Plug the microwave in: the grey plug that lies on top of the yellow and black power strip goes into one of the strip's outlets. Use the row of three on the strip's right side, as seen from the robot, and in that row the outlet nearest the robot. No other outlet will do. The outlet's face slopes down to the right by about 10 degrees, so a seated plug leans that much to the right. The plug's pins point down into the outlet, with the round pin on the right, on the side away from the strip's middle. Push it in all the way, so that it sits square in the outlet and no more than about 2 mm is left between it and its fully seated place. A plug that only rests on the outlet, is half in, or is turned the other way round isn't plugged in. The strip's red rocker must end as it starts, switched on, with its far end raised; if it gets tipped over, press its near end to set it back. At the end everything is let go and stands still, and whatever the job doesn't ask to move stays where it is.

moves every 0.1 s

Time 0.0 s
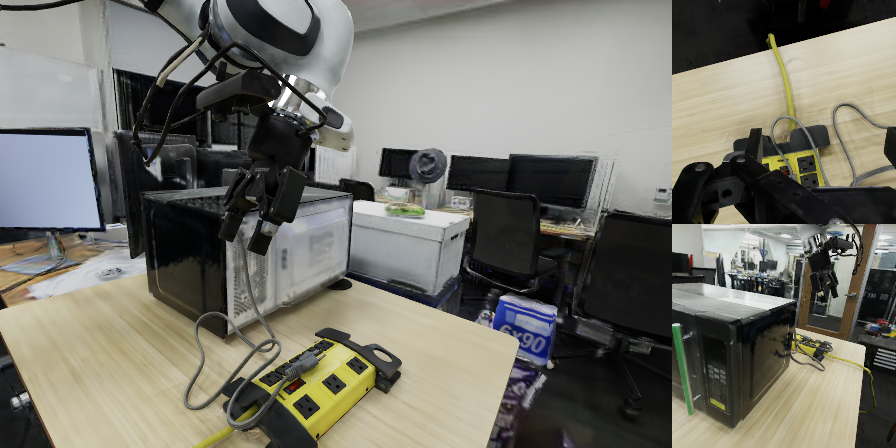C514 R468534342469588464437509577089e391434309

R501503499502506497500
R502507498504512494500
R503513496508524489494
R502516494511532486493
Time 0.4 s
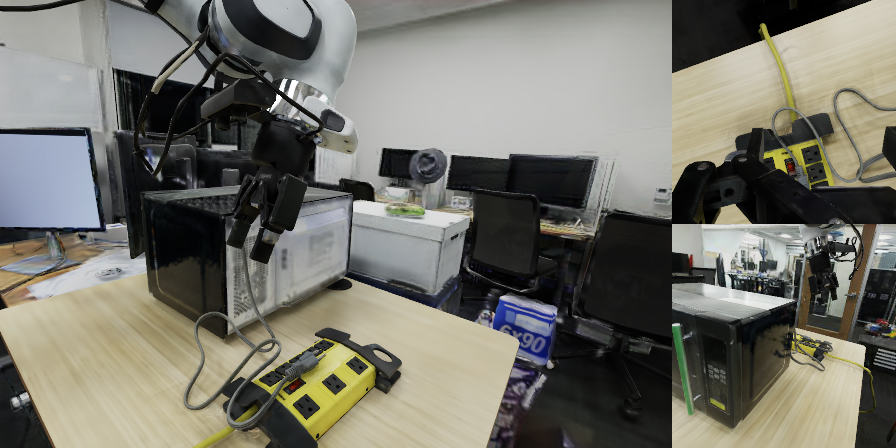C514 R470538342470591471448510585085e391434307

R499515491513538486492
R497513490513541487500
R495512492514543489495
R495512493513543490500
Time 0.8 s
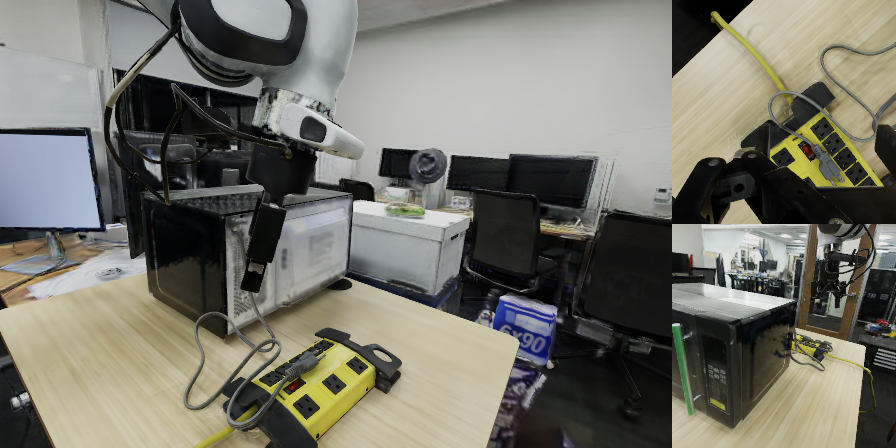C514 R473544341475597494486502599078e387430302

R494512495513543492495
R495512495513544493500
R495512496513544494494
R496512496513544495500
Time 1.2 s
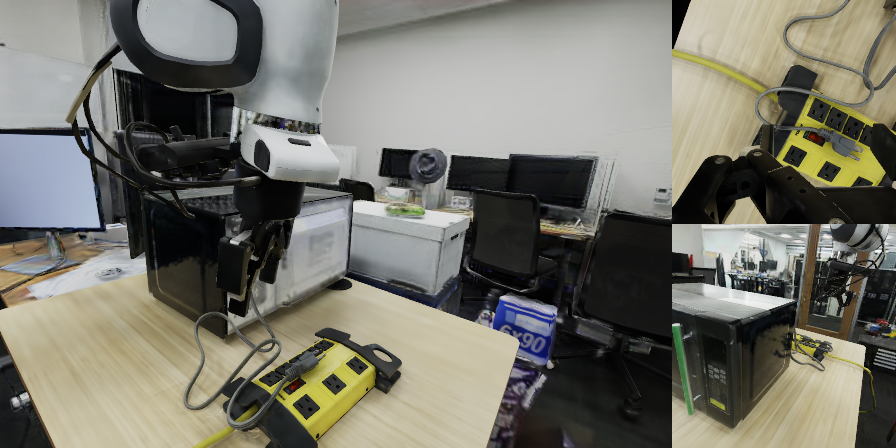C514 R474549340484597516529489595071e383428297

R497512496513544497493
R497511497513544498500
R498511497514544499494
R499511497514544499500
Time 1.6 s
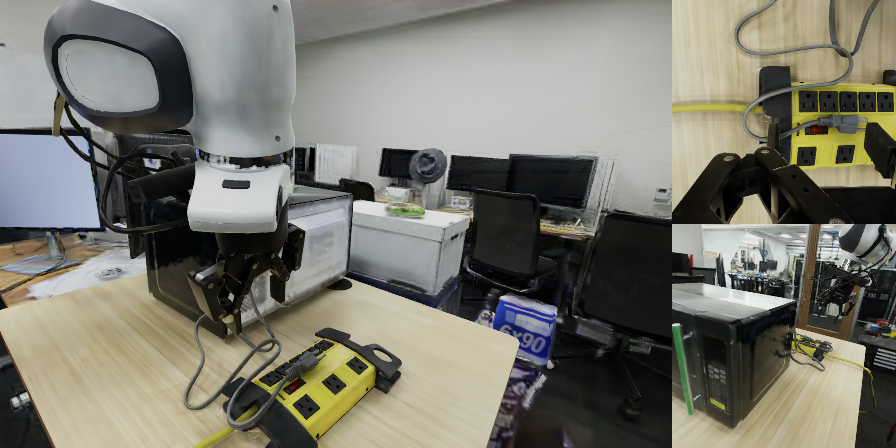C514 R476554340497594534566476571064e381427295

R500511496515543499495
R500511497516543499500
R500511499517542500495
R500511500518540500500
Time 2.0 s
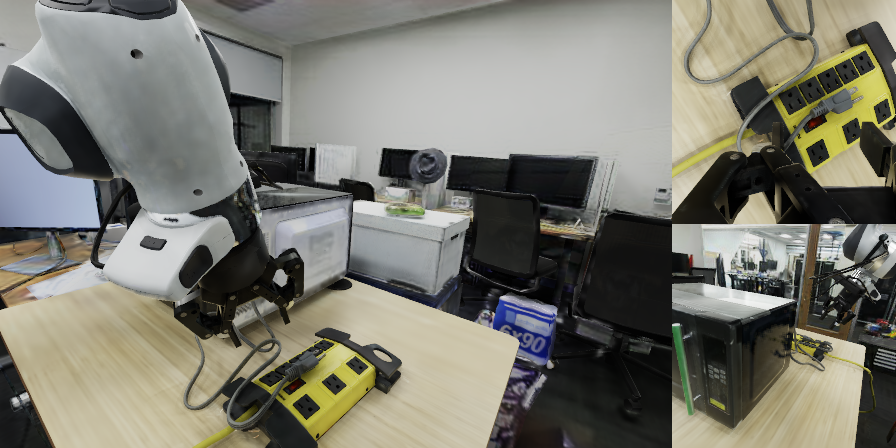C514 R477559340516586548590467529059e381427296

R502513501519538499494
R504516501519537499500
R506518501519534499494
R506515500515525500500
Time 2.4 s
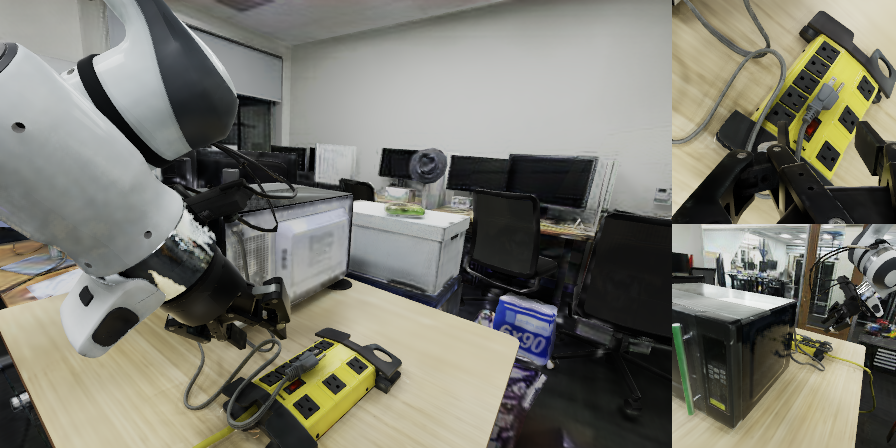C514 R478563341536575555593465487053e383428297

R508516501516525499500
R511515504522526499500
R514516505528528498500
R514517502528525497493
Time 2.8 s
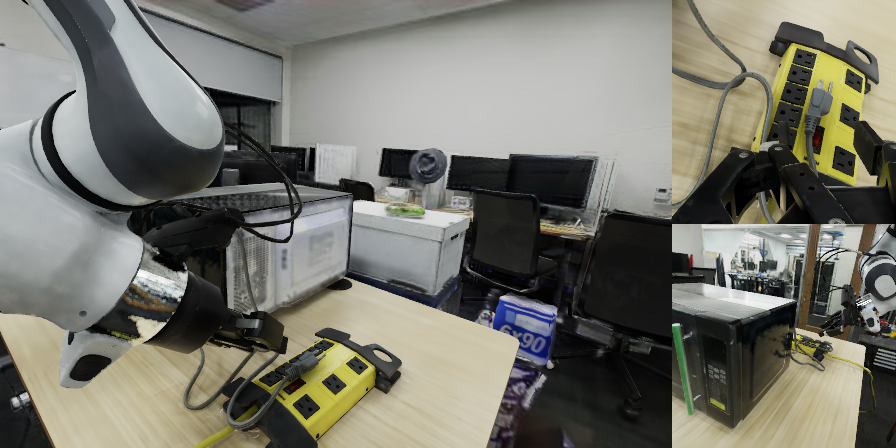C514 R480567344552562559584472455051e387430300

R513518499526522497493
R511514498522516498492
R509510499518512498500
R506505499511507498500
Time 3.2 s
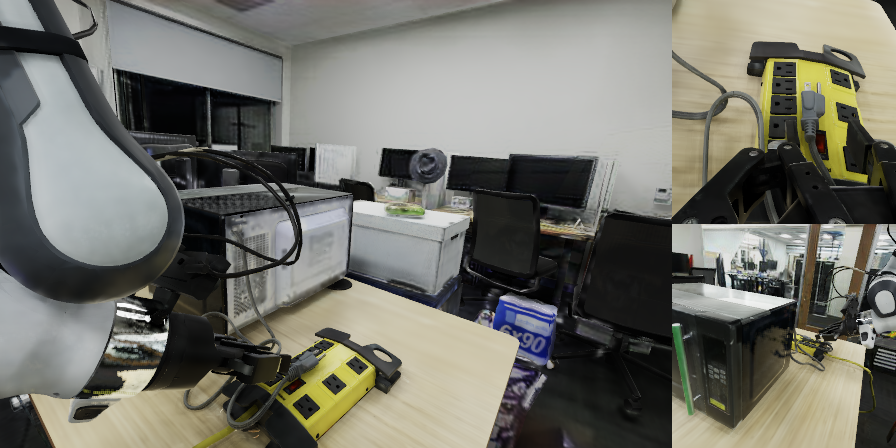C514 R482572344563548561575482436042e394434302

R504501498507505499500
R503498499504503499500
R502496499503502499500
R501496499503501499500
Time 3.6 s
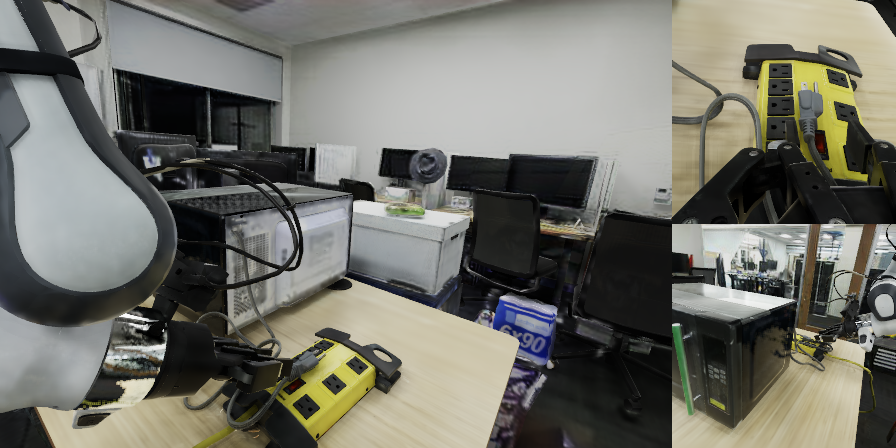C514 R483573344565545561574483434042e395435302

R501496499
R500497498
R500498498
hold
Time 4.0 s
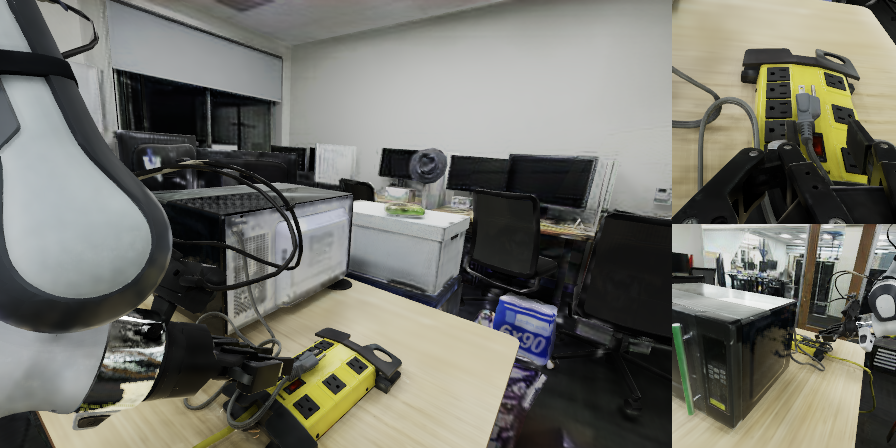C514 R483572343566544561573484434042e396435302

hold
hold
hold
R506503509497500500500
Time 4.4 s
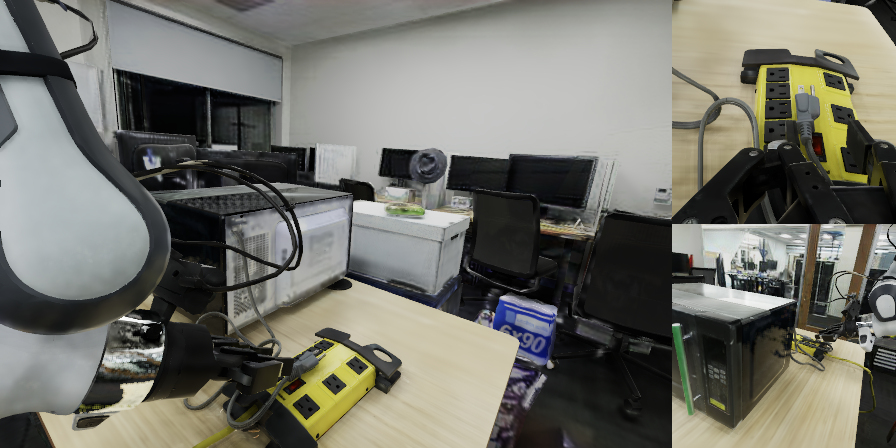C514 R483572343566544561573484433042e396435302

R512506516495500499500
R512506518494500499500
R514513520493499500500
R514518519493498501500
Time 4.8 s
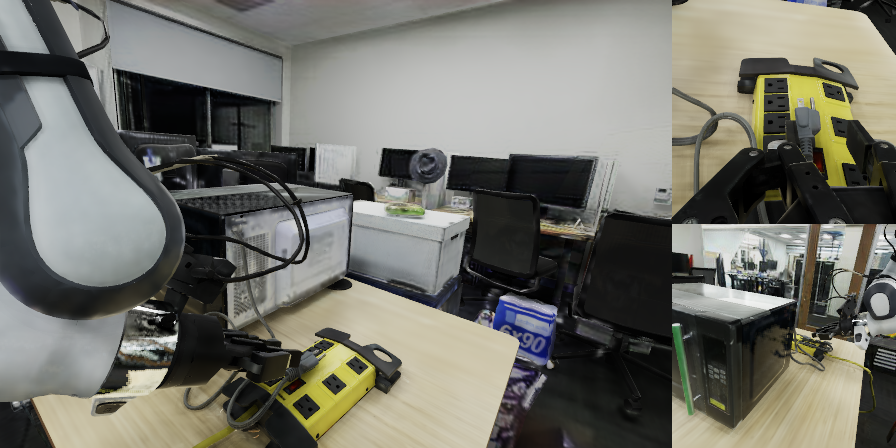C514 R486571347567543560572483433042e396435304

R515520517492498501500
R515521515493499500500
R513520513493499500500
R510519512494499501500
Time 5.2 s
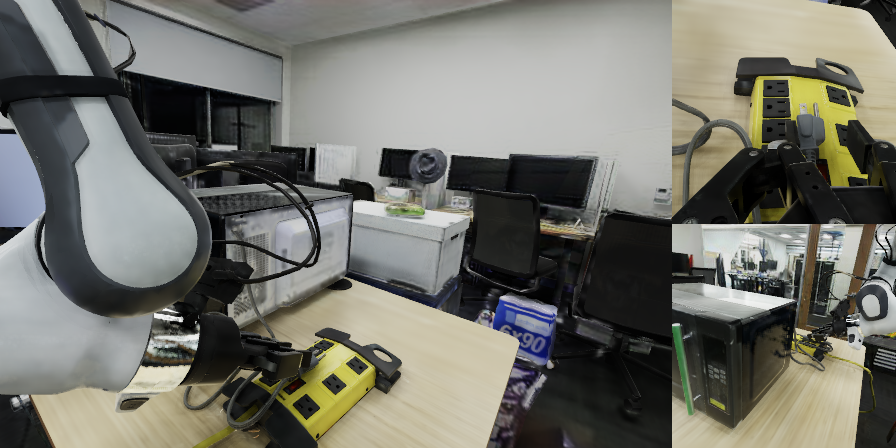C514 R489574350567544559572481433042e399438307

R509518510495499501500
R509517510495499501500
R509516510495499501500
R508515509495499501500
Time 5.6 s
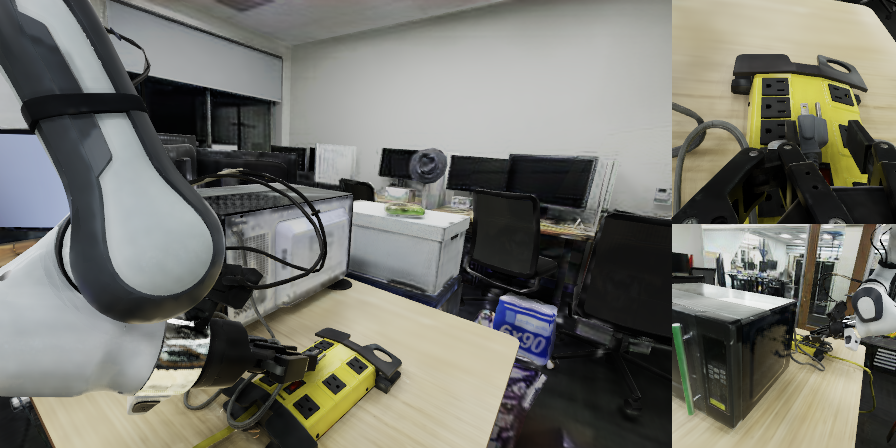C514 R491576351567545559572481433042e401440308

R505513508495498501500
R504511507496498501500
R502510506496499501500
R502509506496499501500
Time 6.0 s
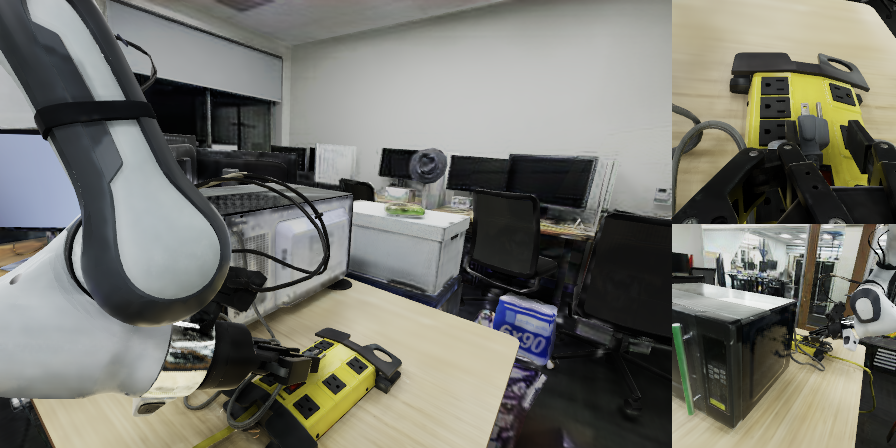C514 R492577351567545559572480433042e402441309

R502508506496499501500
R502507506496499500500
R501505504
R501503501
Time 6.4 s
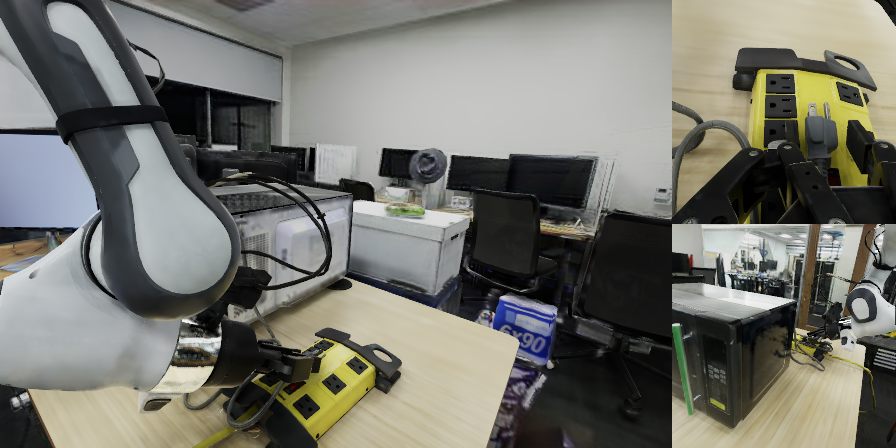C514 R492579353566547558572479435042e402442310

R500502499
hold
R500499498
R500498499
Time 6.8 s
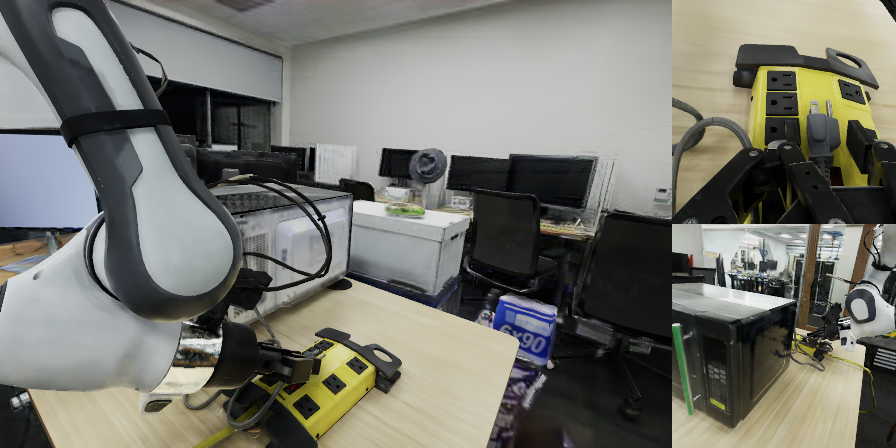C514 R492580353566548558572478435042e403442310

R500498499
R500498499
R500498499
R500498499
R500498499
R500498499
R500498499500500500460
R500498499500500500460
R500498499500500500461
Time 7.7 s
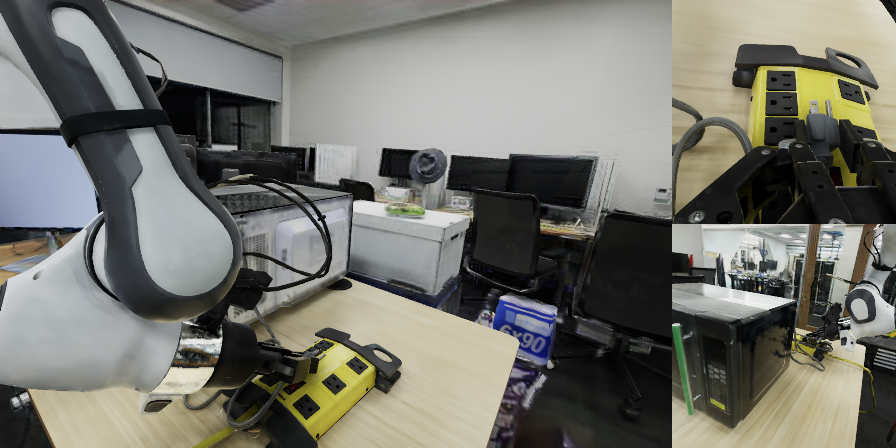C514 R492580353566548557572478435027e403442310

R500498499500500500471
R500498499500500500475
R500498499500500500475
R500498499500500500475
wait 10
R499493499
R499486498500499502490
